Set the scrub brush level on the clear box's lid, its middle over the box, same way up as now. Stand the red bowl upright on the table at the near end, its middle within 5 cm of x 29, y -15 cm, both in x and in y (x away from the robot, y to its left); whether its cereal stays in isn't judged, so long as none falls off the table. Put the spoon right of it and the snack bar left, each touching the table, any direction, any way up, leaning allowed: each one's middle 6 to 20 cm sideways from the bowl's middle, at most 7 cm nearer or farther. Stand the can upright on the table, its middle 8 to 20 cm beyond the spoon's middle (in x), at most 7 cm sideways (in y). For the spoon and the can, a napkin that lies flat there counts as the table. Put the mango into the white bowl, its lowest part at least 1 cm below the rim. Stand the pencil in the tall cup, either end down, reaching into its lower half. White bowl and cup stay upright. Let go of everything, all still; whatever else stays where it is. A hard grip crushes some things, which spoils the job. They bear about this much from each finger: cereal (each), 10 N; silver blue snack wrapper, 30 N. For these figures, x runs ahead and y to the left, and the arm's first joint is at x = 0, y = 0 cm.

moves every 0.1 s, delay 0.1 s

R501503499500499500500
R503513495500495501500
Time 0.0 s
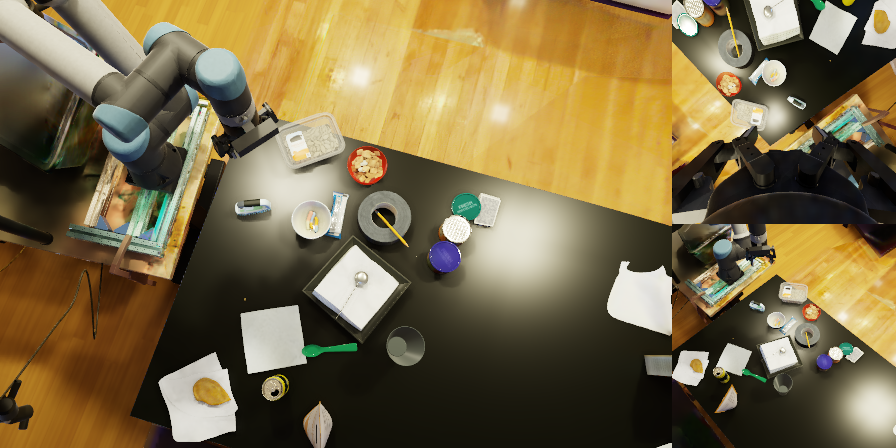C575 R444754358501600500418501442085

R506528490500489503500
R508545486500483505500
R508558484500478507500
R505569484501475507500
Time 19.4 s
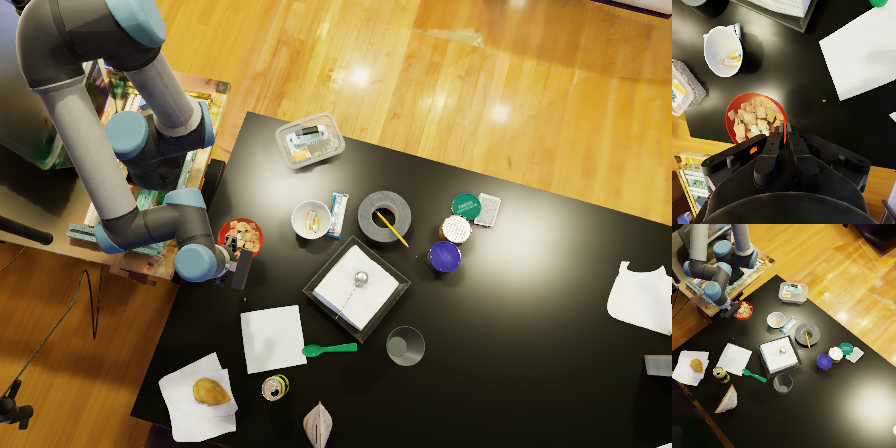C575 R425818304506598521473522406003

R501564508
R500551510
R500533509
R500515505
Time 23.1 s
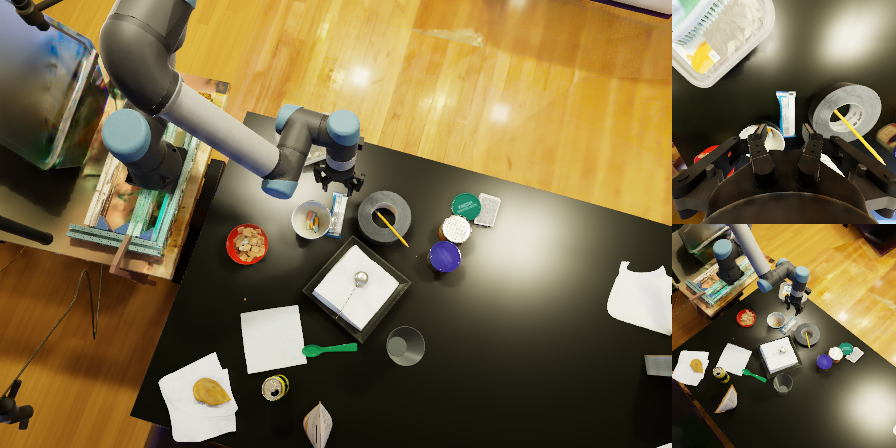C575 R494824356496598480598500479056

R501501505
R500502501
R500502501
R500502501
hold
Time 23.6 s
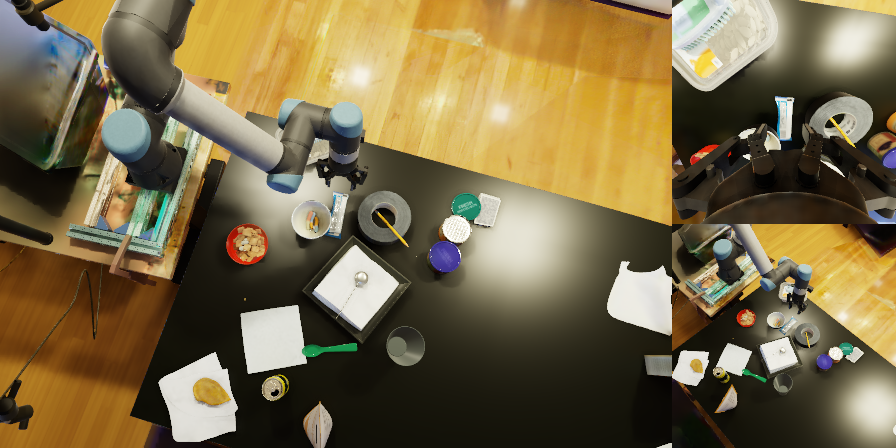C575 R496823358496598479598500483056

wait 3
R501518496
R501555488
R498588482
R493583484
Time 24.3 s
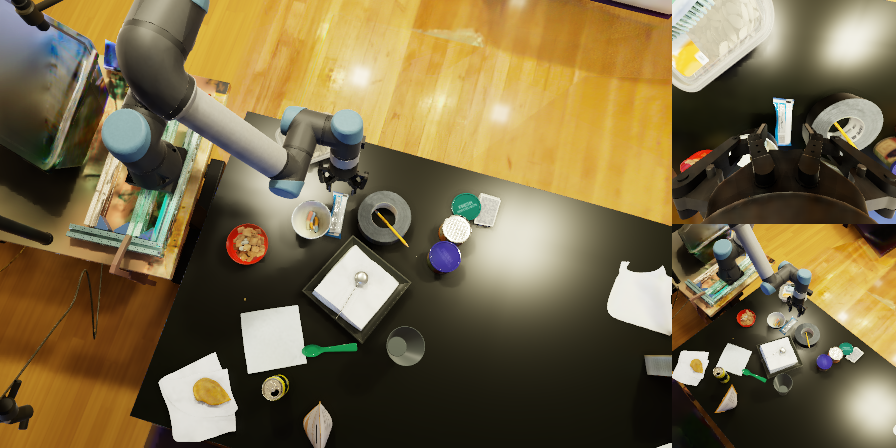C575 R496835356496598479599500483056

R494545492
R496513498
hold
hold
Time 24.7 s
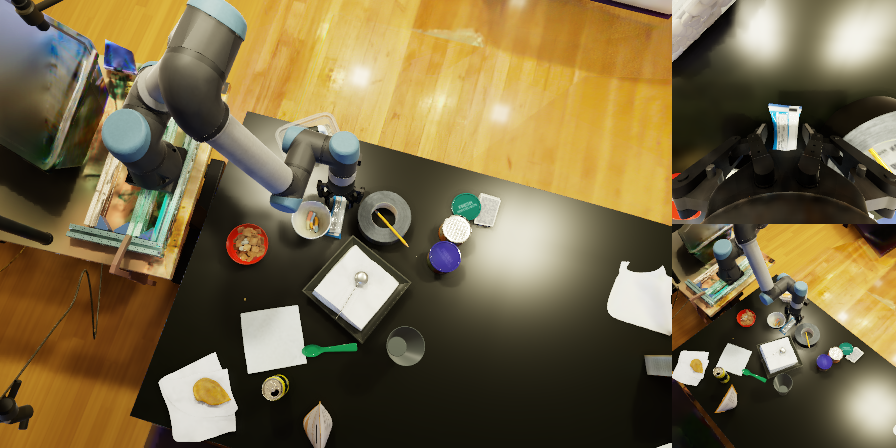C575 R495851353496598479599500483056

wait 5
R500499500500501499481
R500499500500501500481
R500499500500500500482
hold
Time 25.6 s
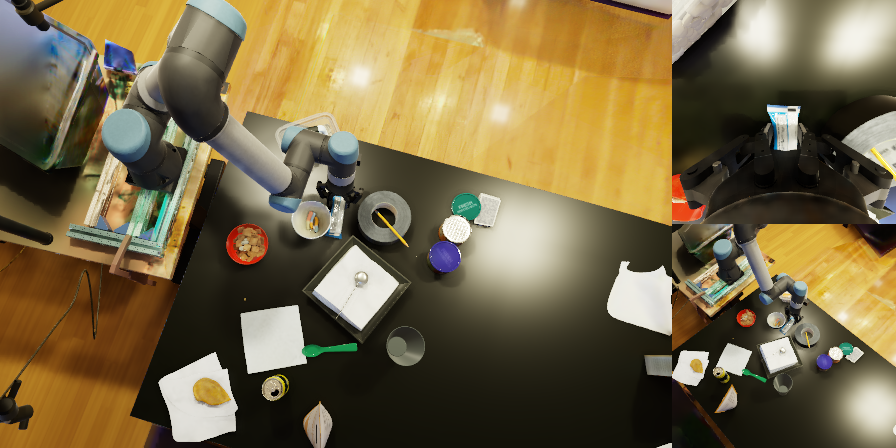C575 R494851353496598479598500482038

R505495500
R509491500
R512487500
R512487501
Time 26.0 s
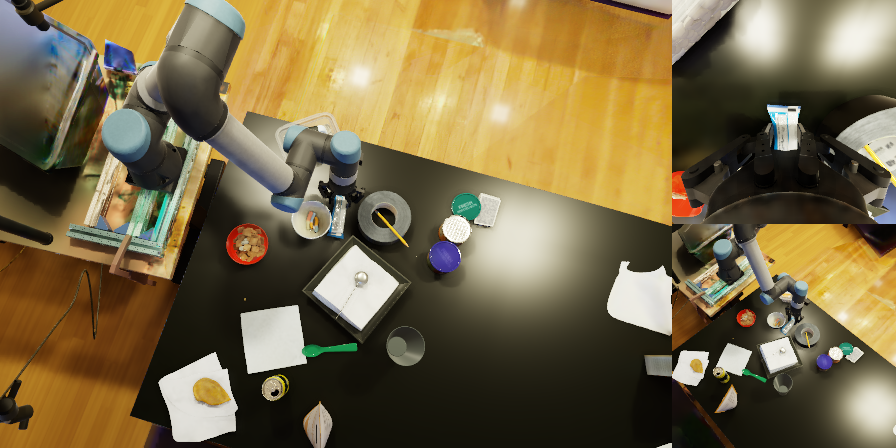C575 R496849353496598479598501483037

R512486501
R510489501
R507487501
R503485501
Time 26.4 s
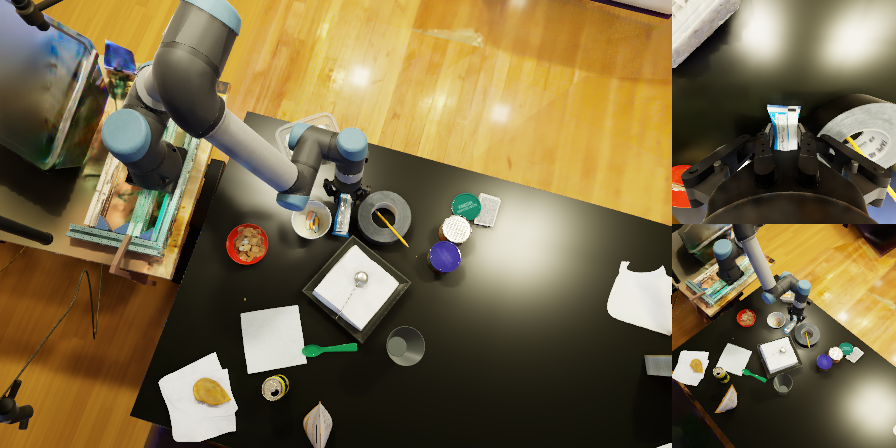C575 R499845353496598480598501483037

R502482501
R502482500
R502482500
R502481500
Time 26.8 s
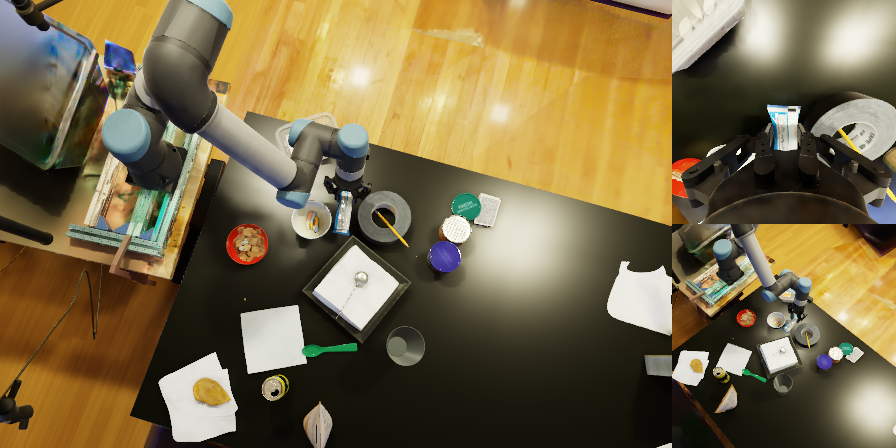C575 R500839353496598480598501483037

R501488500
R501488500
R501487500
R501482500
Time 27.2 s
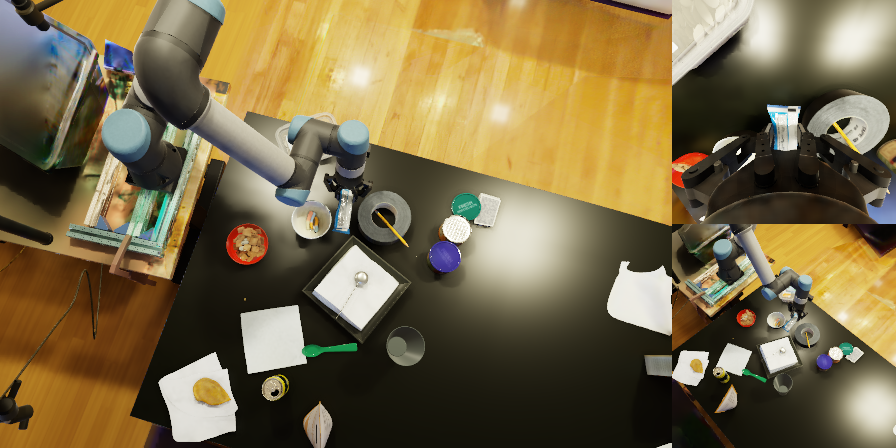C575 R500834353496598480598501483037

R502482500
R502482500
R502482500
R501488500
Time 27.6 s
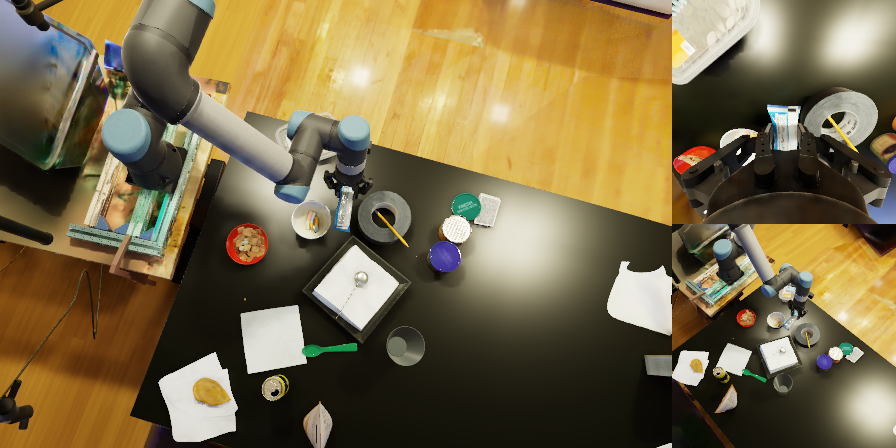C575 R500829353496598480598501483037

R501494500
R501498500
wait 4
R490499500500503500500
R462499501500510500500
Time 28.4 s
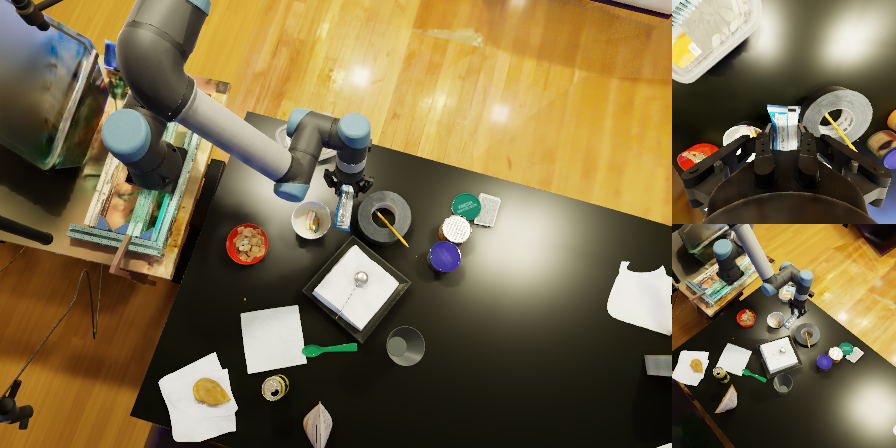C575 R500826353496598479598500482037

R426500504500519500500
R398503508500525500500
R389506513500527500500
R399508515500524500500
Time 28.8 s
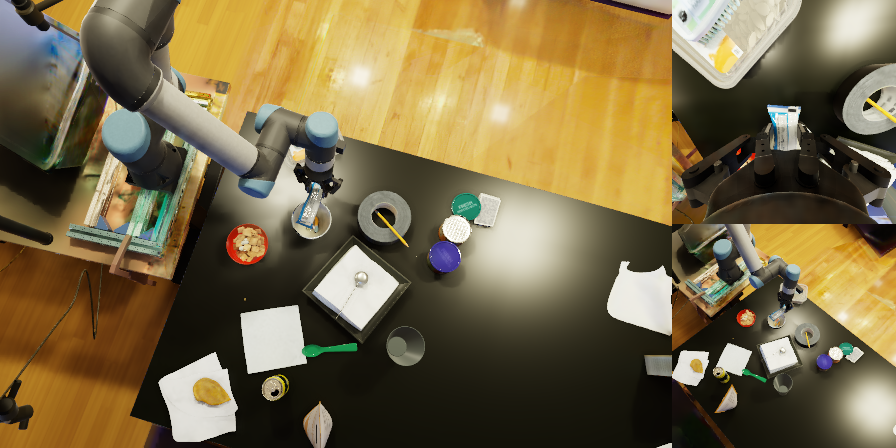C575 R474827355491598481592501461037

R430507513500517500500
R467504507500508500500
R491502502
hold
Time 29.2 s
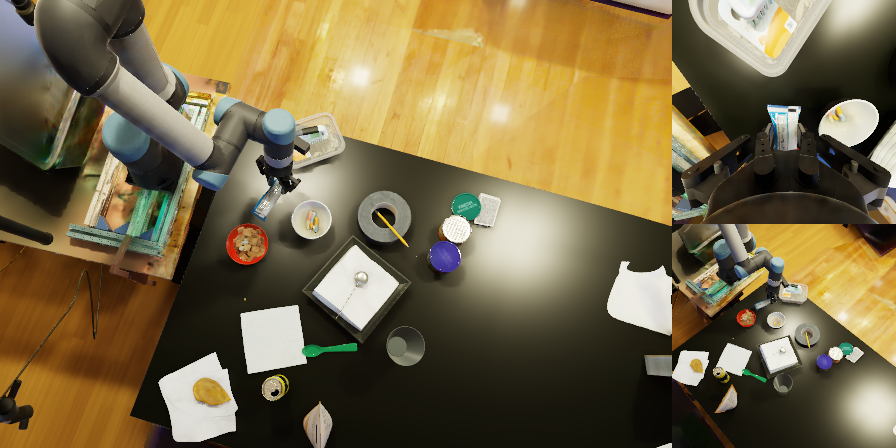C575 R451828359488598483583500444037

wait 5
R500508500
R502523499500502500500
R502542498500503500500
R500554498500504500500
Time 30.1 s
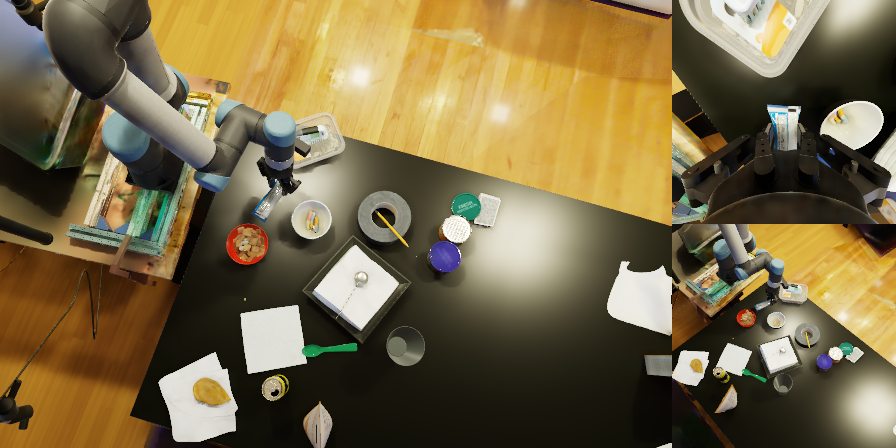C575 R452835359488598483582500443037

R497553500500503500500
R496539501
R497519501
R499505500
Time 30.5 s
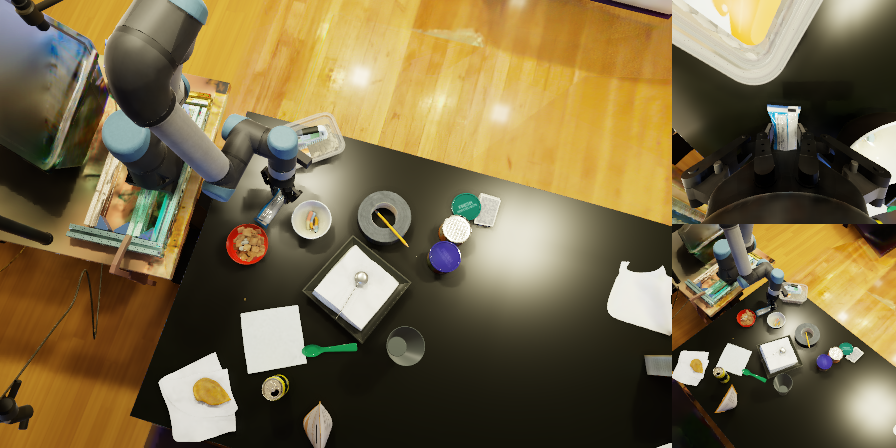C575 R451849358488598483580500440037

hold
hold
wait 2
R500500500500501500514
R500499500500501500514
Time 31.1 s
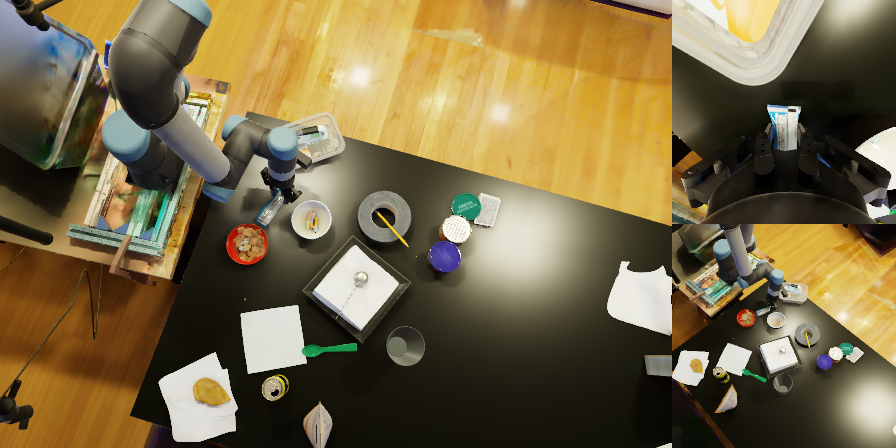C575 R451850359487598483580500440038

R501493501500500500513
R502488502
R503484503
R503483503
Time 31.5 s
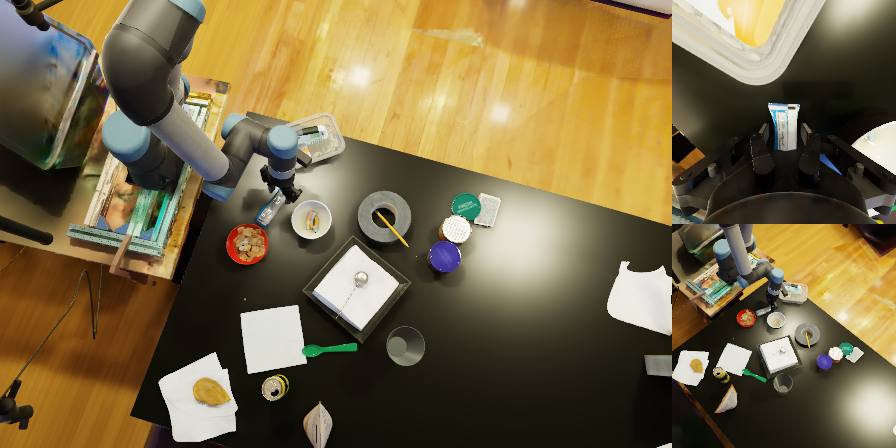C575 R451848359487598483580500440051

R503483503
R503483503
R503483503
R503488502
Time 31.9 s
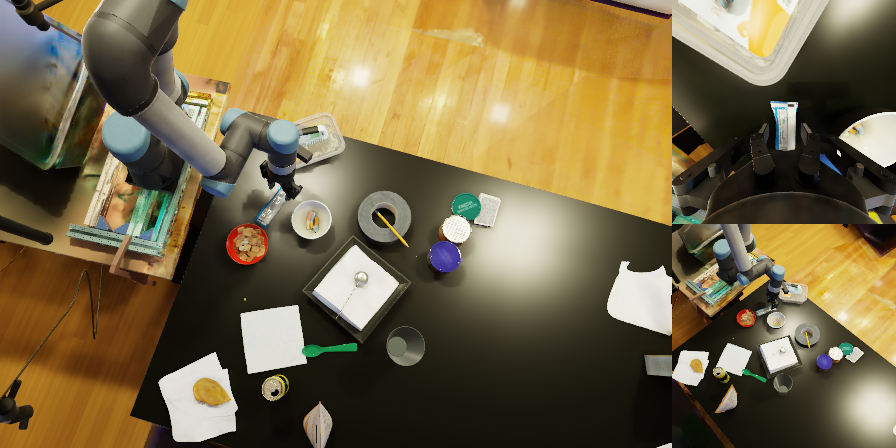C575 R451842360487598483580500440051

R503488502
R503488503
R503483504
R503483504
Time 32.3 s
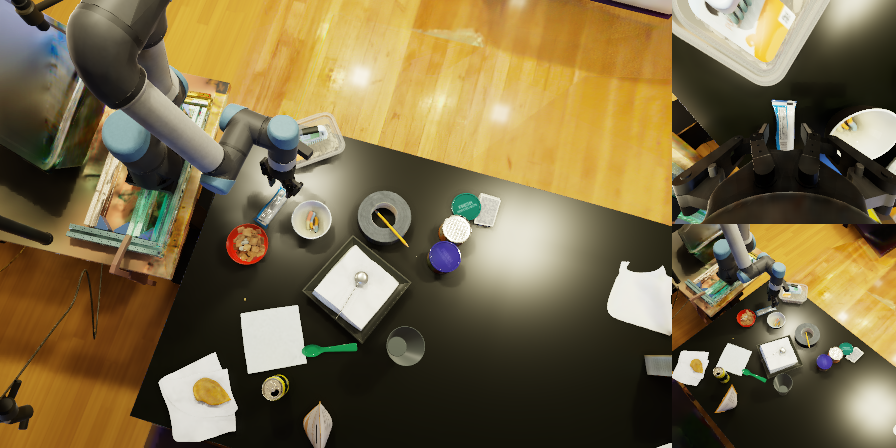C575 R452837361487598483580500440051

R503483503
R504483503
R503483503
R503488502
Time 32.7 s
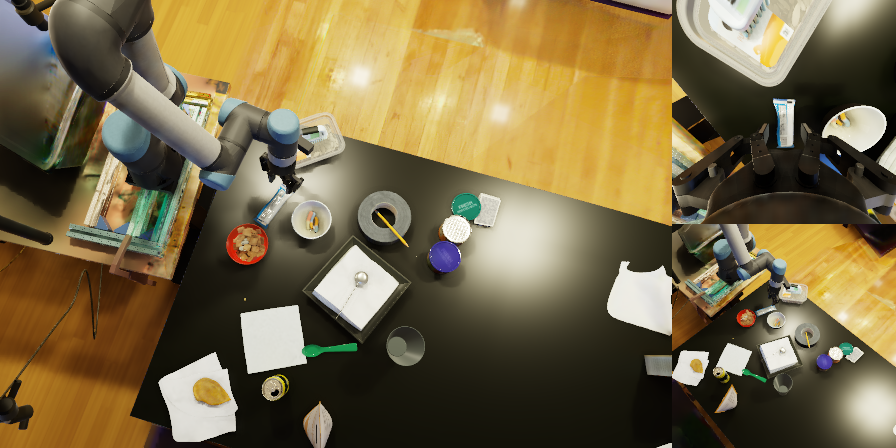C575 R453832362487598483580500440051

R502494501
R502499501
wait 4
R504499496500502500500
R516497484501505499500
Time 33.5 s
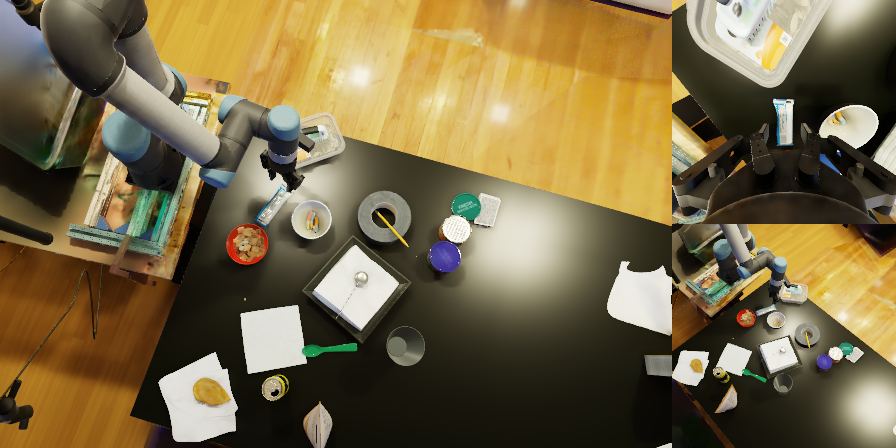C575 R453829362487598483580500440051

R533493465501510498500
R549490444502515497500
R558487424503520496500
R560486405504524496500
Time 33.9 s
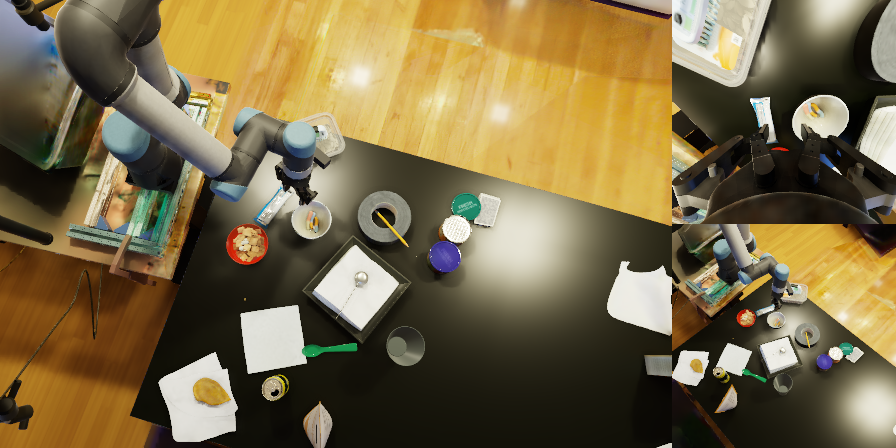C575 R466826348488598486571499430051

R556485389504526495500
R548485376503527495500
R536485368503527494500
R522486367503527495500
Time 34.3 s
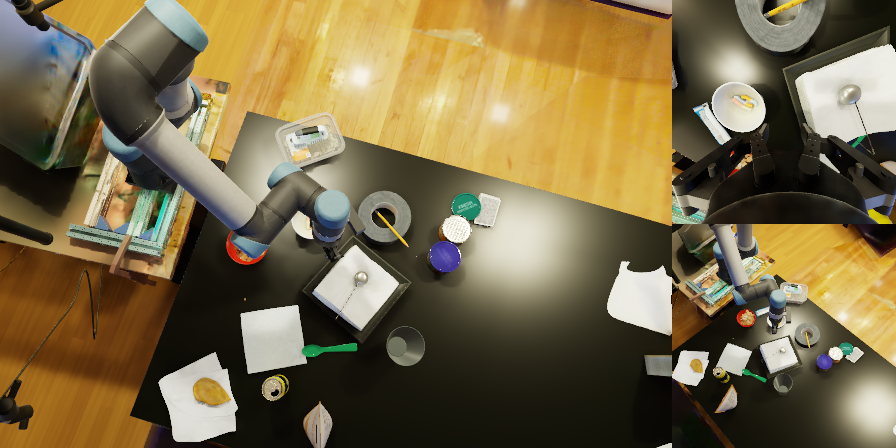C575 R486820308492599494546498411051

R508487372503525495500
R498490383503523495500
R490492400502519496500
R488496424501515497500
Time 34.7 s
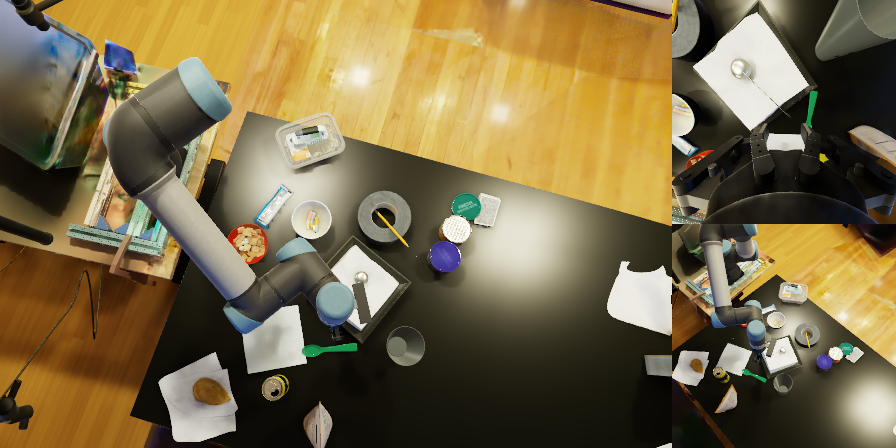C575 R489815264498600499517499401051

R490498453501509498500
R494501479501504499500
R497502494
R498503499
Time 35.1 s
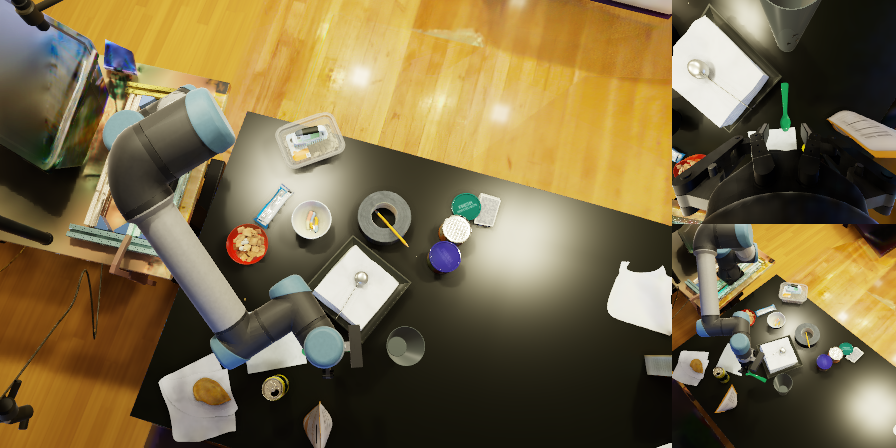C575 R486813248500600500506500400051

R499503500
R499503500
R499502500
hold
hold
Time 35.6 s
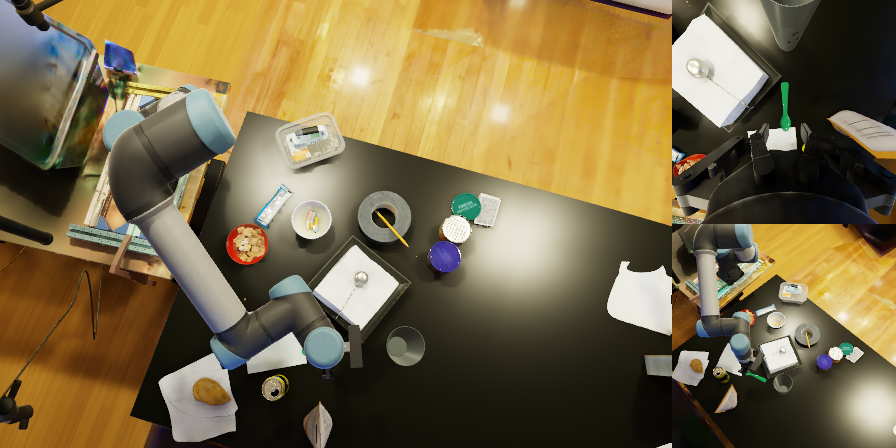C575 R486814248500600500506500400051

hold
R500524497
R501574495
R499619497
R497612502
R496561504
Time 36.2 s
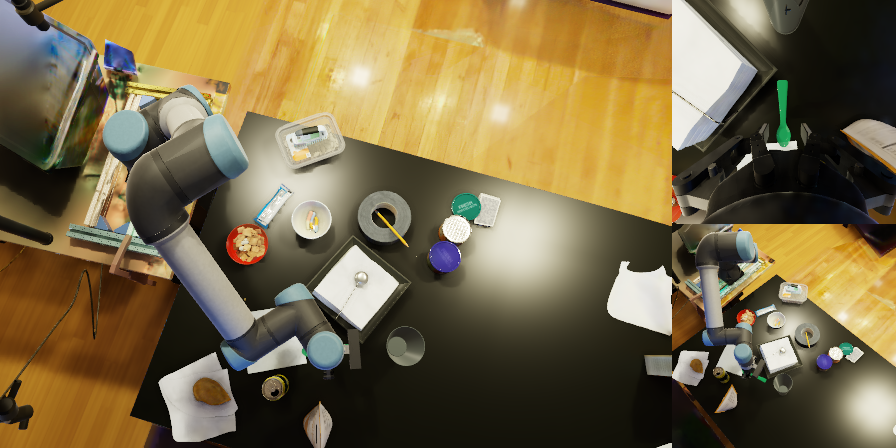C575 R486841246500600500506500400051

R498517502
hold
hold
hold
R500499500500501500460
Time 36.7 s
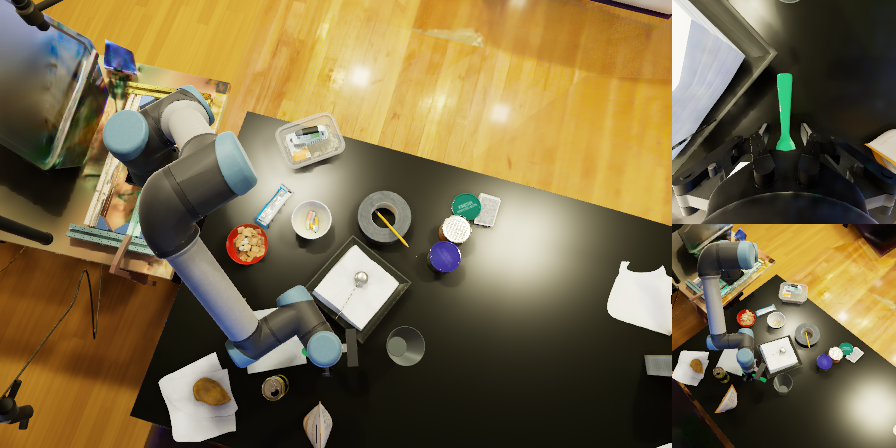C575 R486851247500600500506500400051

R500499500500501500460
R500498500500501500460
R500498500500500500466
R500498500500500500481
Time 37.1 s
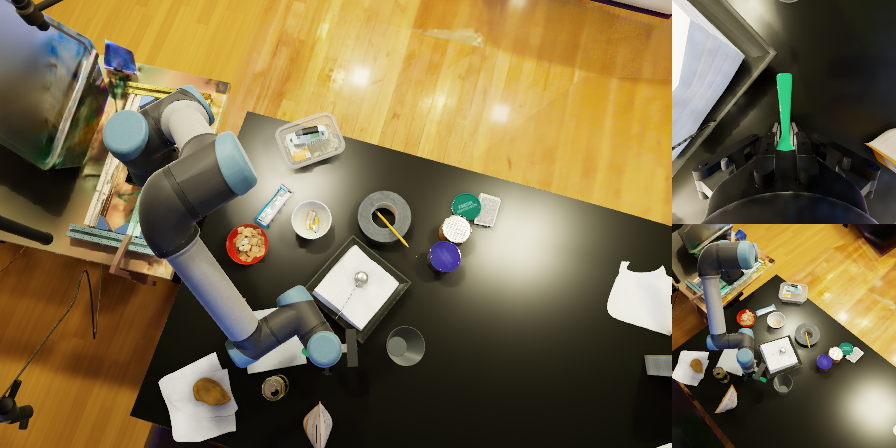C575 R485851247500600501505501400017

R500498499499500500485
R500492499499500500485
R501487500500500500485
R501485501
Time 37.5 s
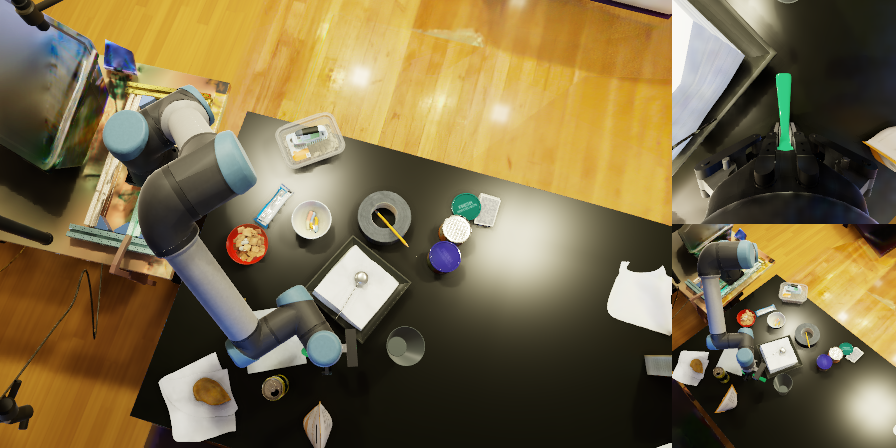C575 R485849247499600500506500400015

R501491500
R501495499
R501498499
hold
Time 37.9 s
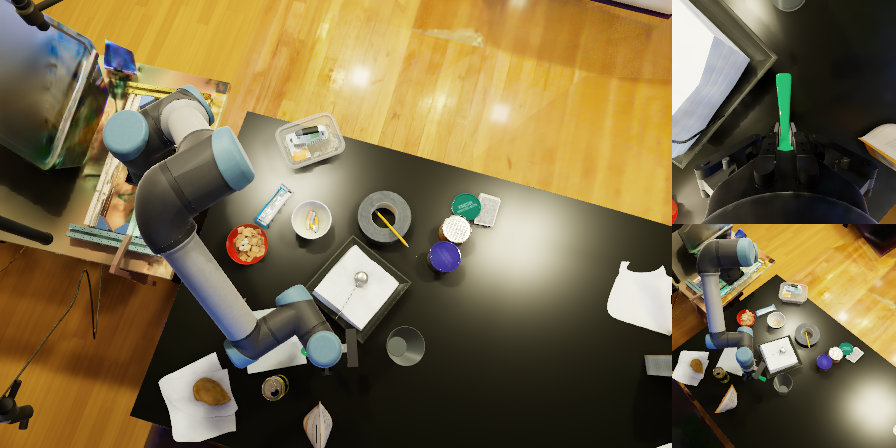C575 R485847247499600501505501400015

hold
R501498500
R501499500
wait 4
R495499501
R482495505500497500490
R462490511500494500490
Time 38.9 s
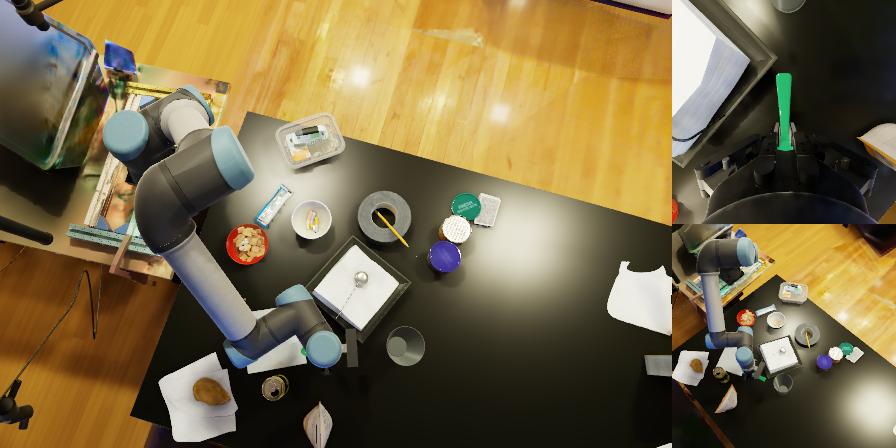C575 R484846247500600500506500400015

R443485519500490500490
R428482527500488500490
R420481537500486500490
R416482546500485500490
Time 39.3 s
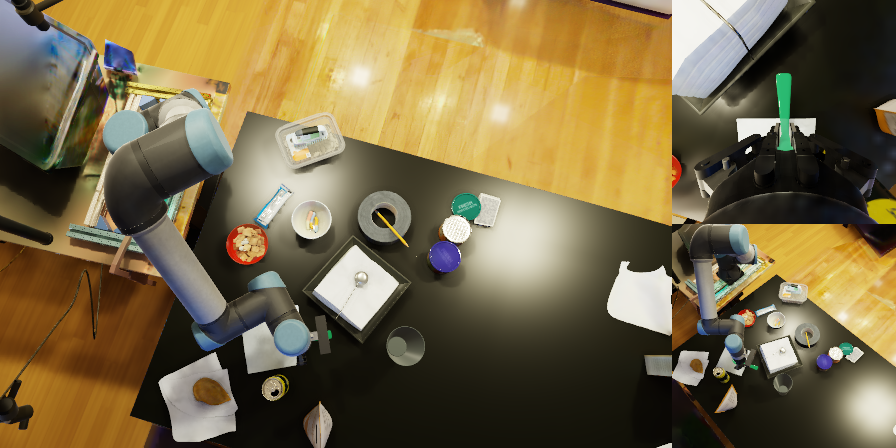C575 R464841255499600501518501402015

R418485555499485500490
R423489560499485500490
R433492561500487500490
R444496556500488500490
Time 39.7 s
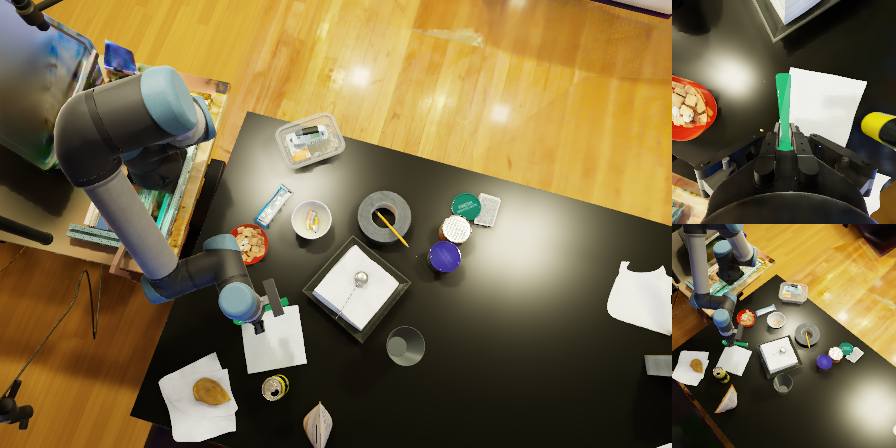C575 R436836275500600500536500407015

R459498546500491500490
R475500530500494500490
R489500514
R496501504
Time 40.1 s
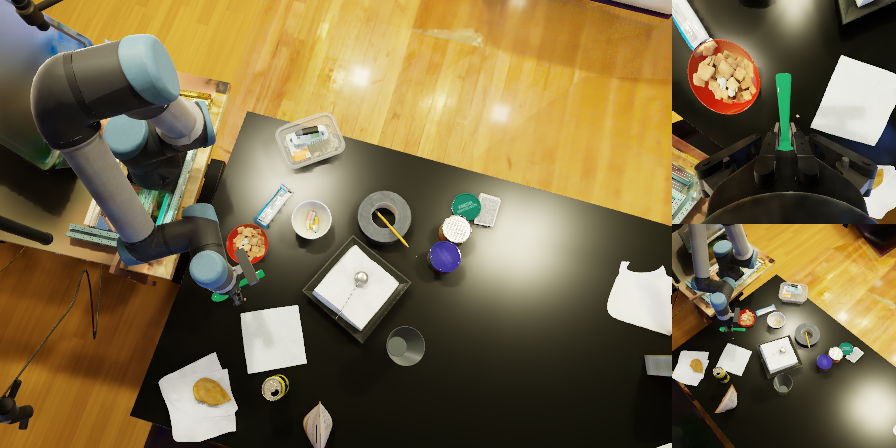C575 R422835289500600500545500411015

hold
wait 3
R500510500
R501531499
R501549500
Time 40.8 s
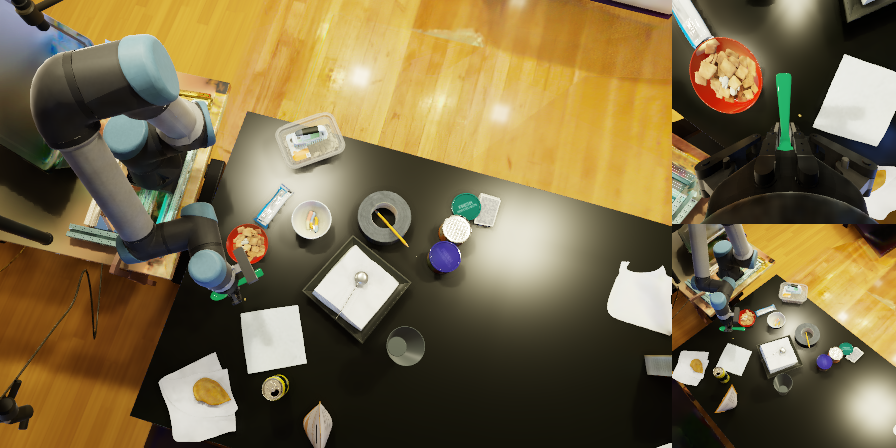C575 R422837290500600500546500411015

R500547502
R500526503
R500508502
hold
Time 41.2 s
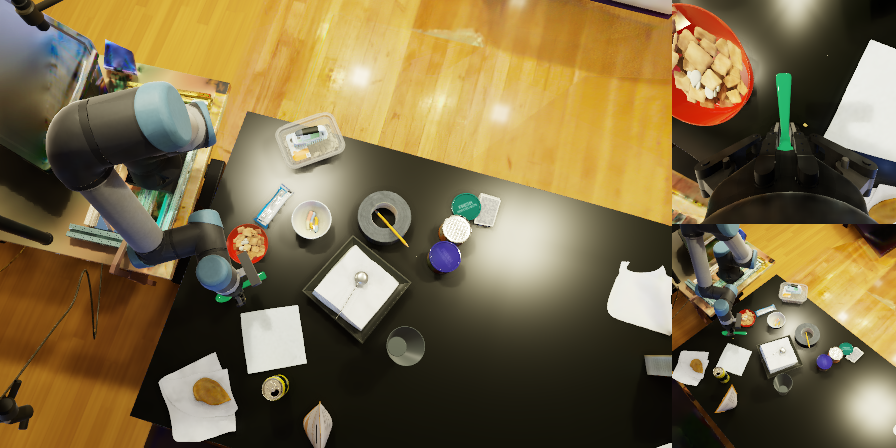C575 R422850290500600500546500411015

hold
hold
R500500501500501500540
R500500501500501500540
R500494501500501500540
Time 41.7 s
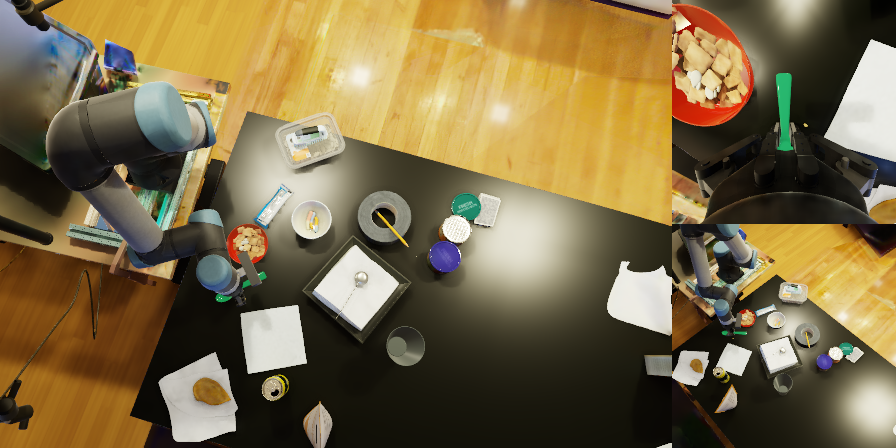C575 R422850290500600500545500411021

R500487500500500500540
R500485500500500500540
R500491499500500500528
R501496498500500500515
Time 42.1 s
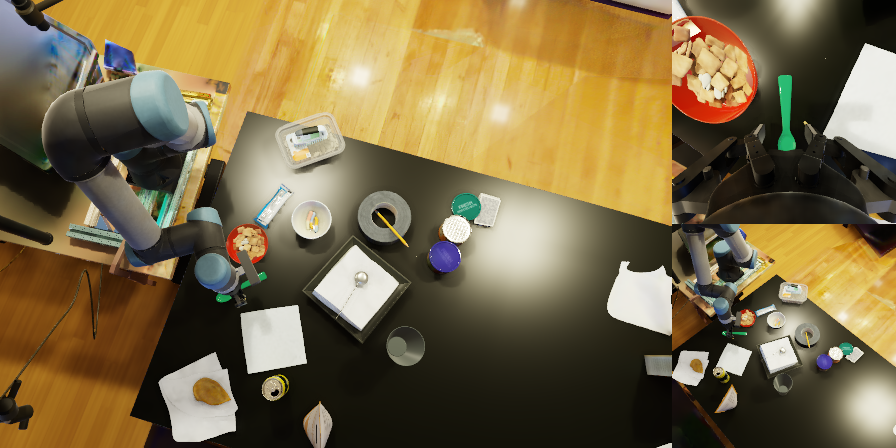C575 R422846291500600501545501411075

R501498498
R501498498
R500499498
hold
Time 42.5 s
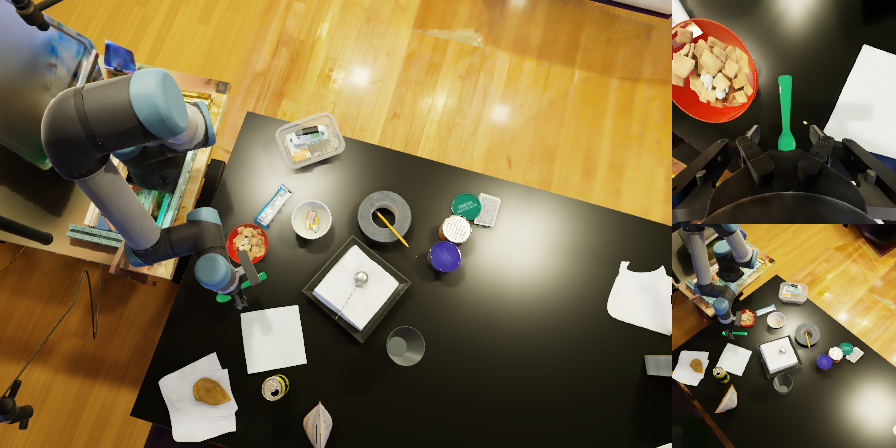C575 R422846290500600501545501411078

R500499490499502500500
R499498468499508500500
R496496437500517500500
R491494409500526500500
R484491392500531500500
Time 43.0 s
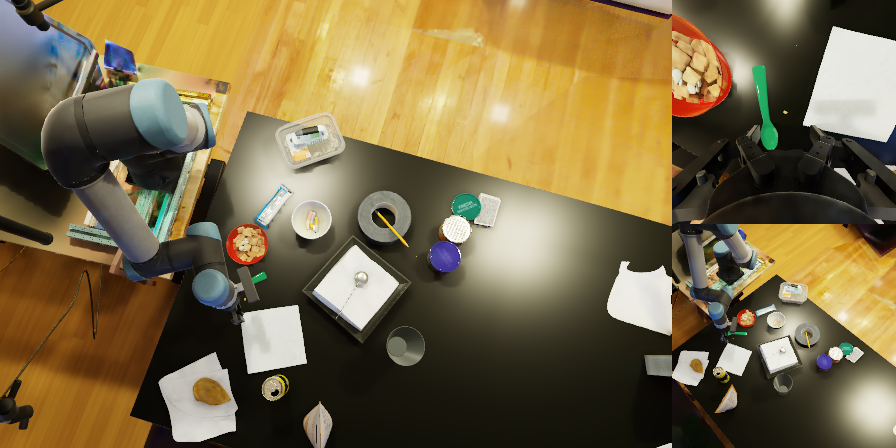C575 R421845276500600500533500406078

R476489386500534500500
R469488390501533500500
R466488404501530500500
R469490424500524500500
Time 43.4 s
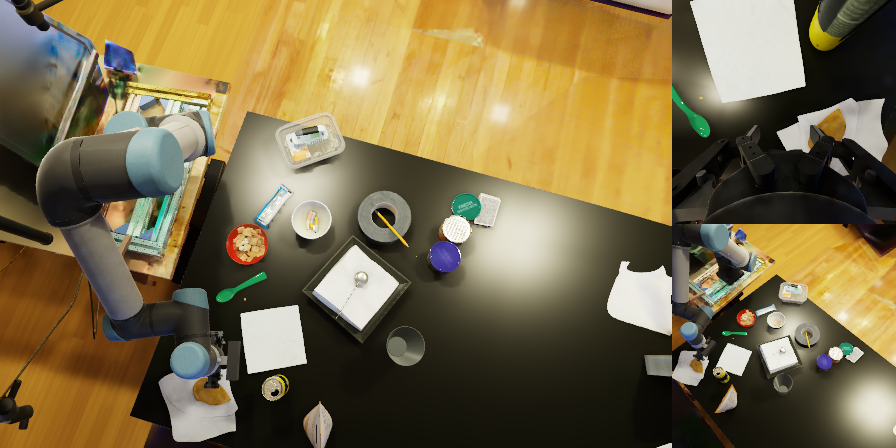C575 R413840237500600500494500400078

R477494452500516500500
R489499479500508500500
R496502496
R499503501
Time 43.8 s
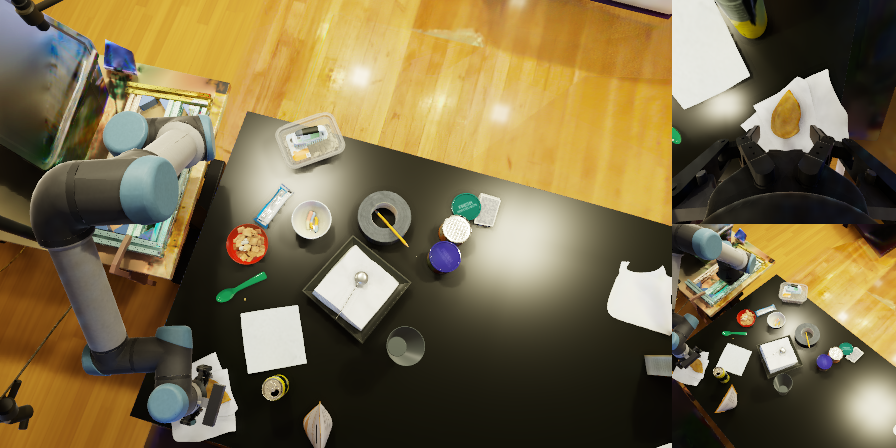C575 R406837220500600500475500403078

R499503501
R499502501
R499502501
R500502501
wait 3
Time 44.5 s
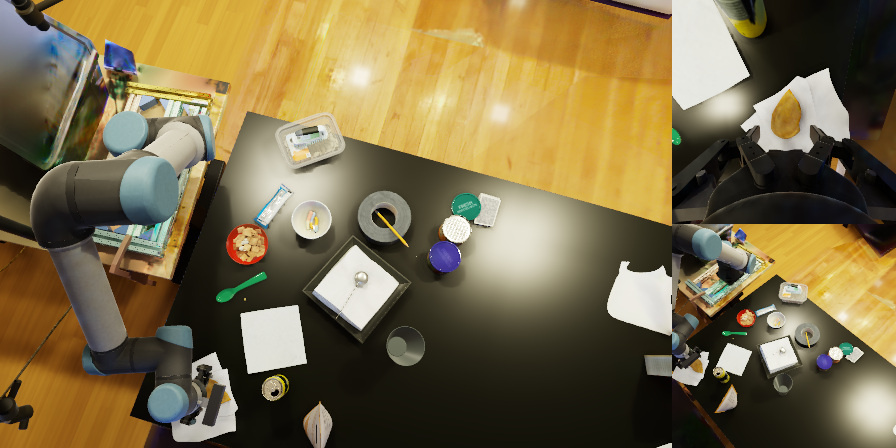C575 R406838220500600500475500403078

hold
R500515499
R499541499500503500500
R499552500500504500500
R499535501
R499511500
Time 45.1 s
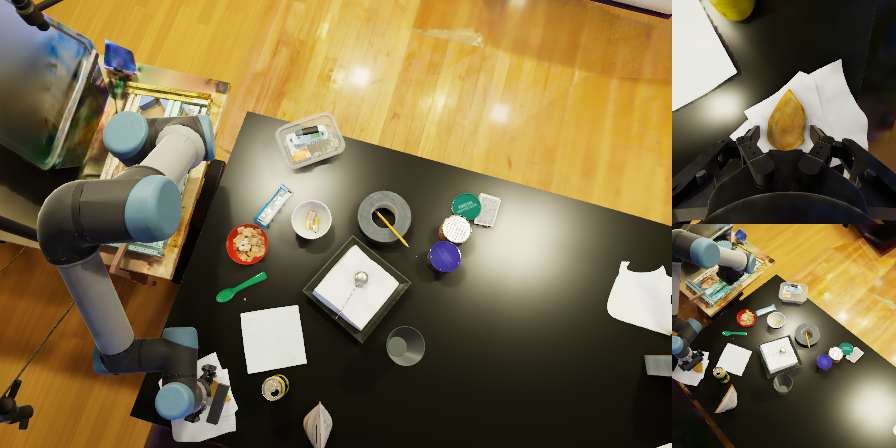C575 R405850220500600500472500404078

hold
hold
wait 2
R500500500500499500463
R500500500500499500463
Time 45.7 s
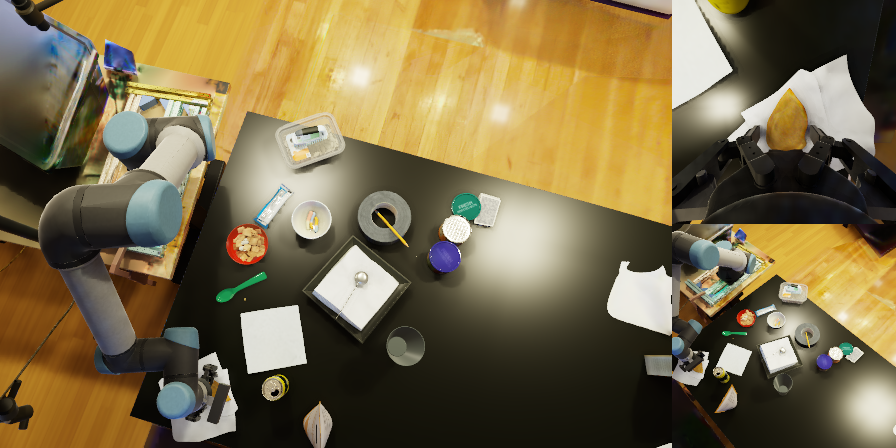C575 R405852220500600500472500404077

R500499500500500500464
R500499500500500500479
R500492500500500500485
R500487500500500500485
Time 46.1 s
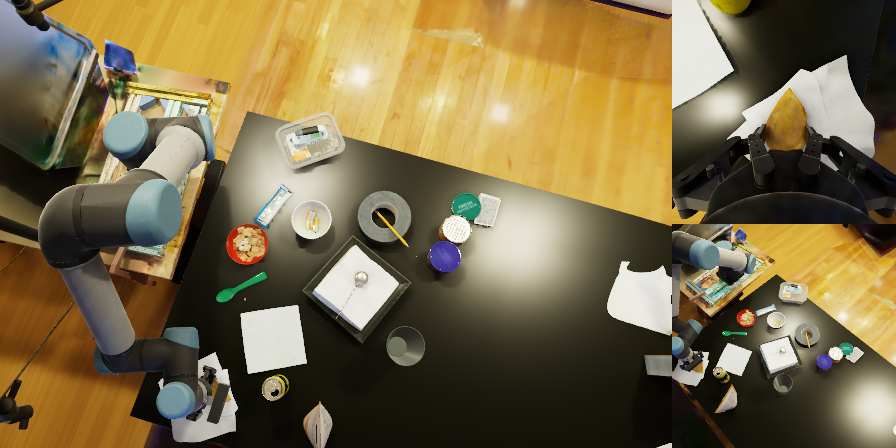C575 R405851220500600500472500404055

R500481500500500500485
R500481499
R500483499
R500489498
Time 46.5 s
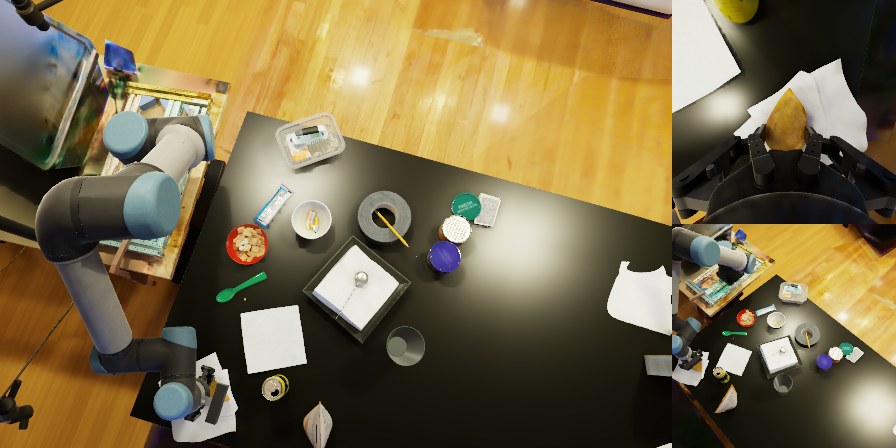C575 R405847221500600501472501404055

R500494498
R500497498
R500497498
R500497498
R500497499
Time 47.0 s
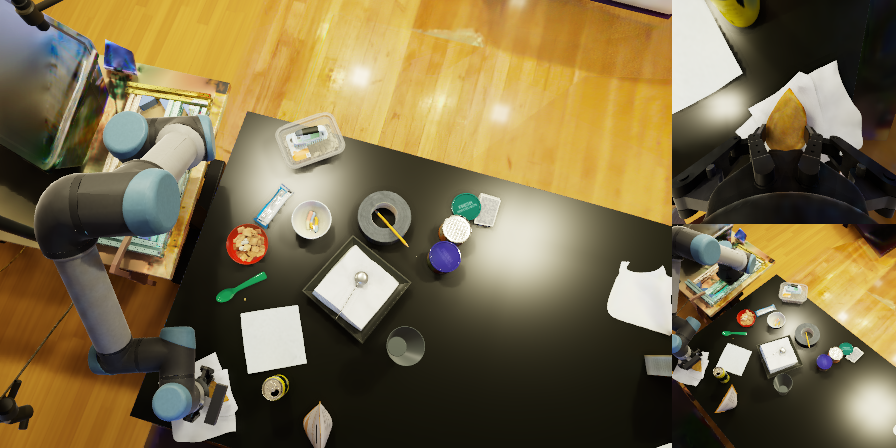C575 R405845221500600501472500404055

hold
hold
hold
hold
